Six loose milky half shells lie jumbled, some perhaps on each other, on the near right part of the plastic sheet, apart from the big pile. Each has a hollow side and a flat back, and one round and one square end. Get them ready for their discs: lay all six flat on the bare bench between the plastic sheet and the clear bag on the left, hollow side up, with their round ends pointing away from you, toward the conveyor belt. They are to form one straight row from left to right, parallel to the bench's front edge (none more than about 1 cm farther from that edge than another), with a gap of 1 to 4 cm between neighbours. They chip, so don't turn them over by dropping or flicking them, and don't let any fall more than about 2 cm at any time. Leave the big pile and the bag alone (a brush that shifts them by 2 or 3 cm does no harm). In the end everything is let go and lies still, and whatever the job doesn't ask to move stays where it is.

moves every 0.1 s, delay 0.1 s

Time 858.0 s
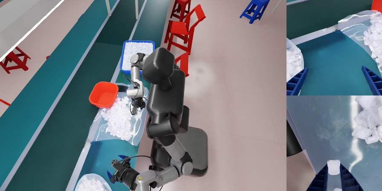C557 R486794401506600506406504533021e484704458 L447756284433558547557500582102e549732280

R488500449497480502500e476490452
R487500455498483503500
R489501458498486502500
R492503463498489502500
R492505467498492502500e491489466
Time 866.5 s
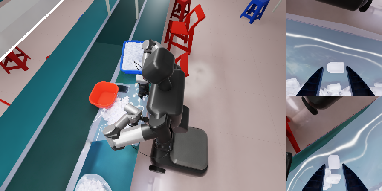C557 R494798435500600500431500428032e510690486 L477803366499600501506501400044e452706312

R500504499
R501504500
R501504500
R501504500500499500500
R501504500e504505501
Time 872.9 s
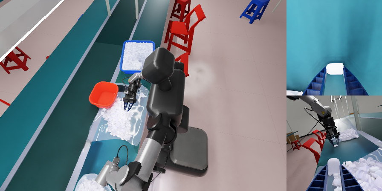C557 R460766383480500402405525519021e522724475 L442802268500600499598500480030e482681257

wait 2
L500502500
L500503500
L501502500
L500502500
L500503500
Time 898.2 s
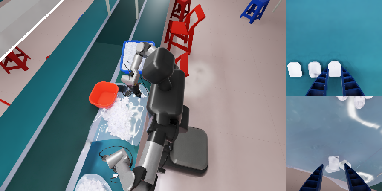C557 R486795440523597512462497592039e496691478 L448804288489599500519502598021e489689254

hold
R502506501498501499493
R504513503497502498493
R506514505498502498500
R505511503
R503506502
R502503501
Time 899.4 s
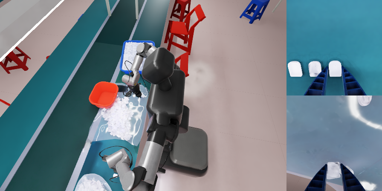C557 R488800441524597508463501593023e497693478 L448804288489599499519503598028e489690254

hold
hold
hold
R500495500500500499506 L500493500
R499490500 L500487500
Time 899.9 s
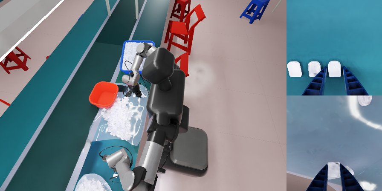C557 R488800441524597508463501593021e497693478 L448804288489599499519503598031e489690254

R496488500 L498484498
R495488500 L498485499
R496492500 L498491499
R497496501e498493499 L498496499
R498498501 L498498499
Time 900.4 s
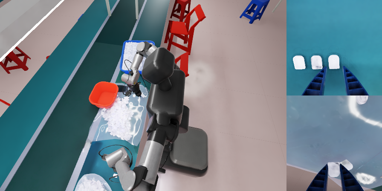C557 R488796440525596508463502593021e497690479 L449798288489599499519503598031e489685253

R498499501 L498499498
R498499501 L498499499
R498499501 L498499499
R498499500 L498499498
hold
hold
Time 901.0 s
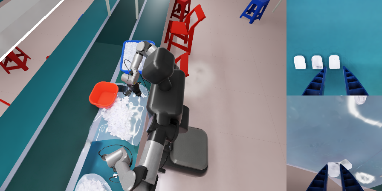C557 R487795441525596508463502593021e497689479 L449798288489599499519503598031e489685253

hold
hold
R498495495497498501500 L501497508502501499513
R495490489493496502500 L502494515504501499513
R491484483487493505500 L502489525508502498507
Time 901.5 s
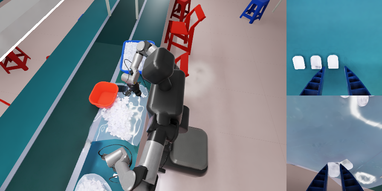C557 R487794439524597506461504592021e498688480 L449797290490599501520501598039e489684253

R489481480482491506500 L504486532512503497500
R488479477478488509500 L503483539516504497500
R487480475475486511500 L505481544520504496500
R489481475474486513500 L504479546524505495500
R488484477474487515500 L503479545525505495500
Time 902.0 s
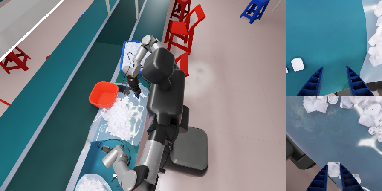C557 R480784426512595471438530573021e508682487 L452789310498595531527471592043e489682253

R490486477475488516500 L504481544526503495500
R488488478475489517500 L505481545528504494500e506529498
R489489478476489518500 L505482543528504494500e507540500
R487490478476490520500e522529503 L505481544529503495500
R487491476475492522500e523538500 L506481545529503495500
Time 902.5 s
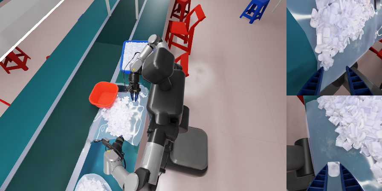C557 R474775412496572431412531537021e521686491 L454777334511568573531428562043e491693254

R488492473475493522500 L506481546529503496500
R488492472476494523500 L506482547528502497500
R487491471476496523500 L506483548527502496500
R486491471478498522500 L507486545523502497500
R485491470480499521500 L506489543519501498500
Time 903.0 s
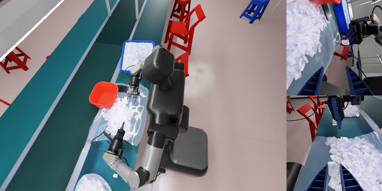C557 R467769397485531406401498516021e529709486 L457768359518523596528406517043e492718263

R486491472483500518500e505548468 L507493536514501498500
R487492475486501514500e502540468 L508496532511501498500e504528525
R490493481490502510500 L506498523508501499500e504521520
R493495485494501506500 L504499517505500499500
R497498493497500502500 L501501508
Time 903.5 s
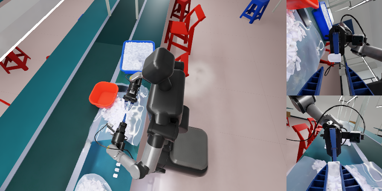C557 R461764384480502402405475519021e530729473 L460764375520501598526404496043e493732274

L501501503
hold
L502501501
L502501501
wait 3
L503500506500501500500
L505500512500503500500
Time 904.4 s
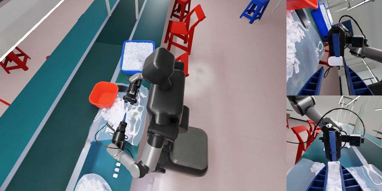C557 R460764383480500402405475519021e529730471 L460765376520500598526404495043e493733276

L505499514500503500500
L503500514
L503500511
L503499508
L501499504
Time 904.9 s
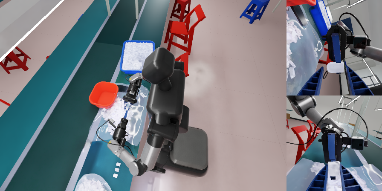C557 R460764383480500402405475519021e529730471 L462765382523500597526404494043e491735278

hold
hold
hold
L500499500500501500482
L500500500500501500482
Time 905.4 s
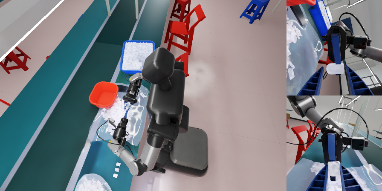C557 R460764383480500402405475519021e529730471 L462765383523500597526404494039e491735279

L500500500500500500490
L500500500500500500495
L500500500500500500495
L500500500500500500495
L500500500500500500505
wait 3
R500501500500500500514 L500500499
R501500501500500500512
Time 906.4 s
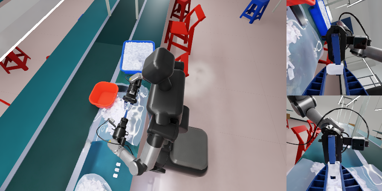C557 R460764383480500402405475519023e529730471 L462765383523500597526404494030e491735279

R502500505500500500507 L498500492
R502500510 L497500485499500501500
R504502516503501500500 L493503477496500504500
R505503519505501501500 L493504473494500508500
R508505522508500501500 L493506467491501513500
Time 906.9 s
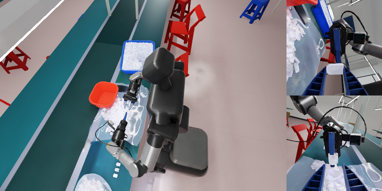C557 R461764386480501402405474519032e530729473 L461765378524503597528404496030e491733276

R509506523511500501500 L493509463488501515500
R512508526515500502500 L491512458484503520500
R514509527517499503500 L492514455482505523500
R517510528521498503500 L491514453480507525500e504466476
R518512529524497503500 L493515453479509526500e505466479
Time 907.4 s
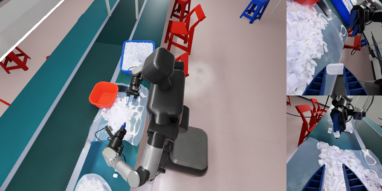C557 R466768400480526406407465510032e536715483 L457772355523539589561423518030e491716262

R521513528525495503500e510458519 L492514455478512525500
R521513527526495503500e507458515 L493515455477514524500
R520512526526494503500 L492514456477516523500
R521512525527493502500 L494514456477518520500
R519512525527492502500 L494513456477519518500
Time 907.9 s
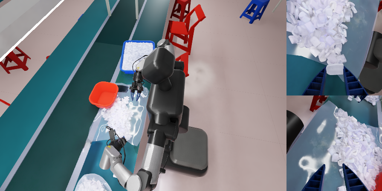C557 R476776415485567428409462484032e538694492 L454781330515580558592467521030e492699254

R519512524526490502500 L493514457477519516500
R519514524526490501500 L494515458478518513500e498494500
R519514523525490499500 L494515459480518511500e499501500
R518515522523490498500 L495517465483516508500
R516516521521491498500 L497519469485513505500
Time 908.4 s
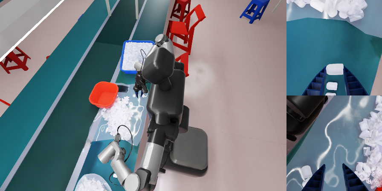C557 R484784429492593463414475455032e534685493 L450788309505598521600495498030e490692254

R515517519518492498500 L498520477488510504500
R514516516515493497500e494523495 L498522481491508503500
R513515514511495497500 L499522489495505501500
R512514511508497498500 L499521494497502500500
R510511510506498498500 L499516498
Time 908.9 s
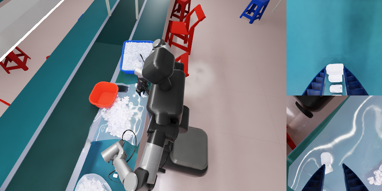C557 R491792441498600496422495438032e529695491 L449800297500600500598500480030e489699255

R508509507504499498500 L500512499
R505505505 L499506500
R504502501 L500502500
R503501501
R502501501
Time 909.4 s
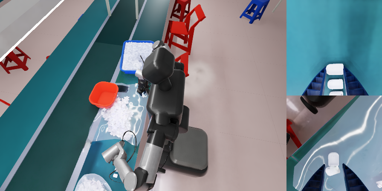C557 R493795443499600501422500437032e529698491 L449804297500600499598500480030e489702256

R502501500
R502501500
R502501501
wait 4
R499507500
R498513500500502499500
R499513499
R499511499
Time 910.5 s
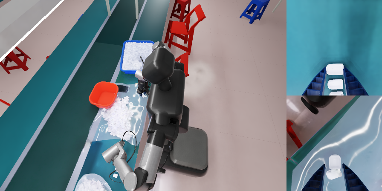C557 R493799444500600501421501438032e529700490 L449804297500600499598500480030e489702256

R500506499
R500502498
hold
hold
hold
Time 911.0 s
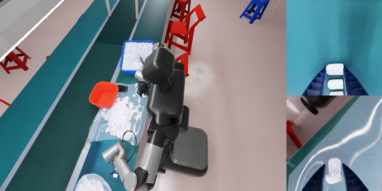C557 R493801443500600501421501439032e529701490 L449804297500600499598500480030e489702256

R500500499499500500483 L500500500500500500514
R500500500499500500483 L500500500500500500514
R500500501500500500491 L500500500500500500508
hold
hold
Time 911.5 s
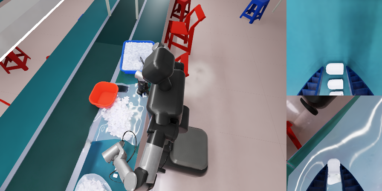C557 R493801443500600500421500438021e529701490 L449804297500600499598500480042e489702256

hold
R500495500500500500506 L500494500
R500490500 L500487500
R499488500 L499484501
R498488500 L498485502
R498493500 L498491502
R498497500 L498496502
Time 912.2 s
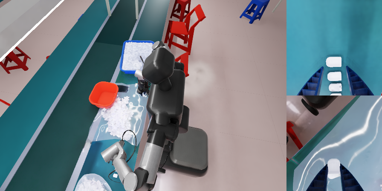C557 R493797443501600500421501439021e529699490 L449799296501600499598499480042e489698255

L499498502
L499498502
hold
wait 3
R499496493500501500500
R497493486500503500500
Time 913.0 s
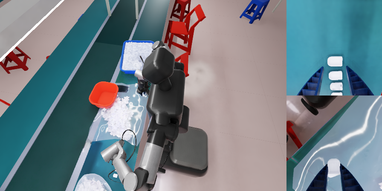C557 R493796443501600501421501439021e528700490 L449798297500600499598500480042e489698255

R493494469499505501500
R491497459499508501500
R489499446499511501500e459533472
R488500441499514500500e441520466
R486499438500515501500
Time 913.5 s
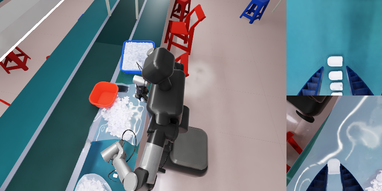C557 R490794424501600500411501455021e515710481 L449798297500600499598500480042e489698255

R485499439501517501500
R486500439500516501500
R485500442500516501500
R488500447500515500500e463496446
R488500450501514501500e471495449
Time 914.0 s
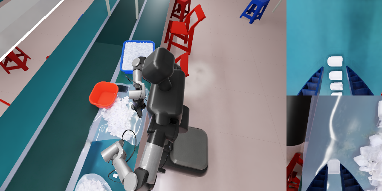C557 R484794394501600500401501488021e487713456 L449798297500600499598500480042e489698255

R489502455501511501500
R491503459500509500500
R493508466500508500500
R494512471500506500500e491494469
R497516481500504500500e491490478
